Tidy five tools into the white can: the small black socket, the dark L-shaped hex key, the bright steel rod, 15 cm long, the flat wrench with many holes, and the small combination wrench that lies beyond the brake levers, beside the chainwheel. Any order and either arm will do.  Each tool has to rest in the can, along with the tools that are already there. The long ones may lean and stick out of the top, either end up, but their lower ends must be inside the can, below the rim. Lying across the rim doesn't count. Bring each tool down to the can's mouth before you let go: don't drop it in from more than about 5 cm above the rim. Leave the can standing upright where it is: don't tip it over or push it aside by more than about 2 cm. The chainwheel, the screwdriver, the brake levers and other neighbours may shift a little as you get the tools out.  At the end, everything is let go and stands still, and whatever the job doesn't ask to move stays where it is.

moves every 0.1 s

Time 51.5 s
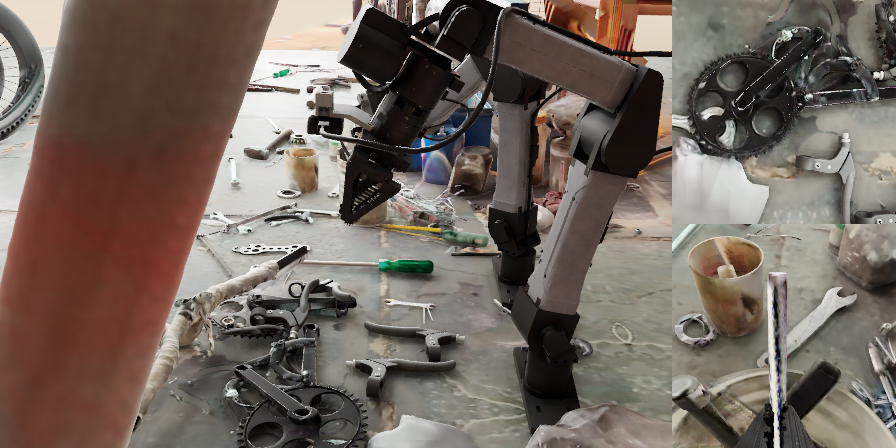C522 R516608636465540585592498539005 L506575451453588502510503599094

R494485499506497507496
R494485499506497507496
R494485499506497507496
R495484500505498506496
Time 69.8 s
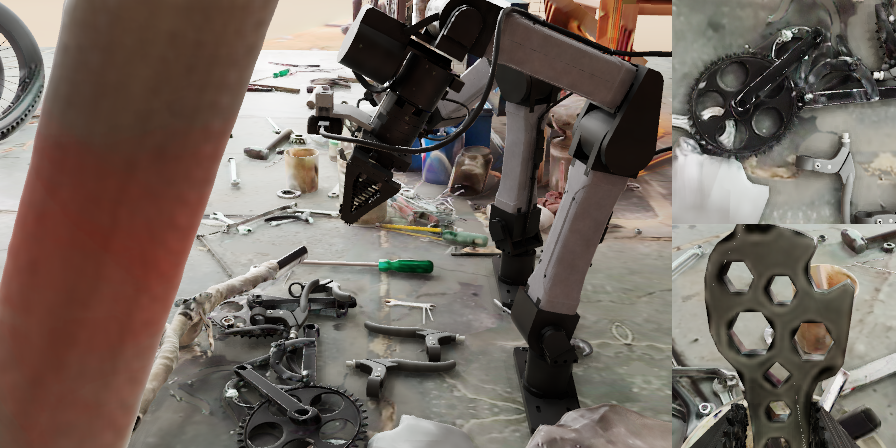C522 R514601633428535560565503576028 L506575451453588502510503599094

R500502500
R500503500
R500504499
R500504499
R500504499
R500504499
R500504499
R500503499499500500514
R500503499499500500513
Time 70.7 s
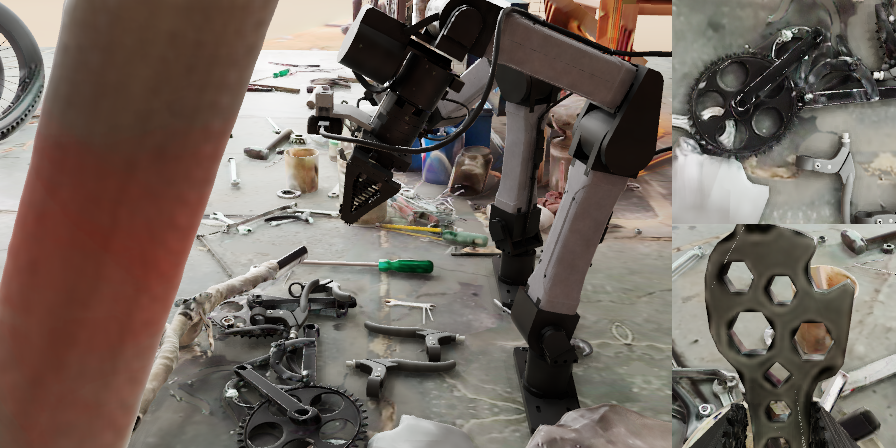C522 R514601633428535560565503576034 L506575451453588502510503599094

R500503500499500500512
R500503500
R500503500
R500503500
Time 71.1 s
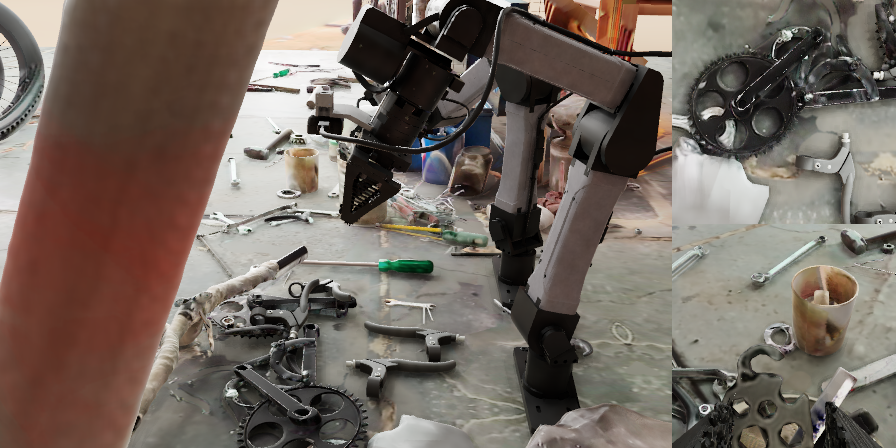C522 R514601633428535560565503576040 L506575451453588502510503599094

R500503500
R500503500
R499491491495504496500
R498479482490509492500
R493476471486512491500
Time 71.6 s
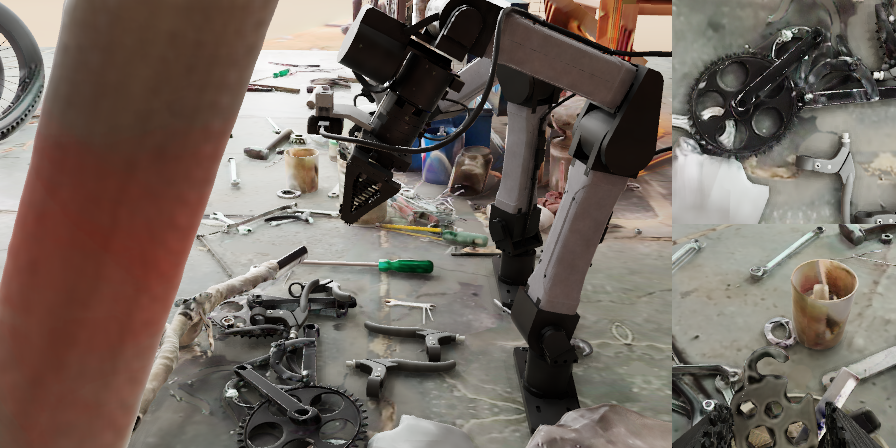C522 R512596631431540561567504574040 L506575451453588502510503599094

R489480462484514491500
R490502459481516491500
R492520460478517489500
R493526462478518489500
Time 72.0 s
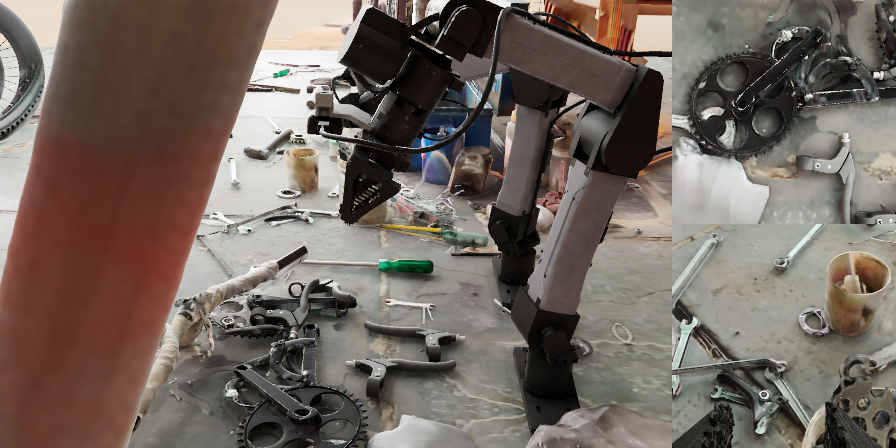C522 R503589617438550560573509568040 L506575451453588502510503599094

R491522464480519491500
R489522467481519492500
R489528467480519492500
R490531467480519491500
